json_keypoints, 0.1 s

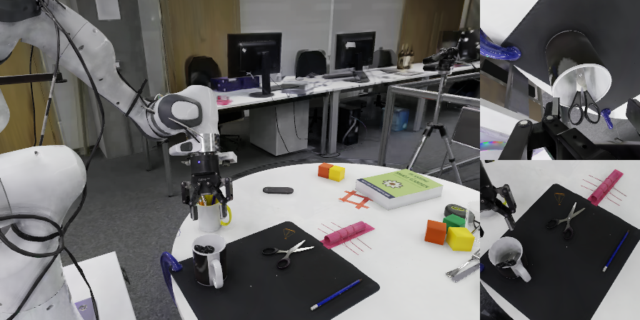R 386 111 156, -16 -42 -89, 73 -66 18, 73. Camera 123 -586 615, 42 82 -37, 88 -47 -3
{"arm": {"points": [405.0, 161.3, 263.4, 351.7, 141.2, 148.0, 419.8, 80.2, 164.6]}}

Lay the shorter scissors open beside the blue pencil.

{"arm": {"points": [389.2, 141.4, 260.1, 326.1, 116.0, 151.0, 396.6, 57.7, 162.8]}}
